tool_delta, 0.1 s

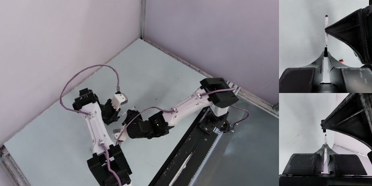R -58 720 304, -69 47 55, -27 -87 40, 8. L -120 719 278, 56 78 28, 56 -11 -82, 12. Camera 834, 0 86 51, 100 0 0

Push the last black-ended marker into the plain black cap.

R500500500500500500492 L504502498500501500488
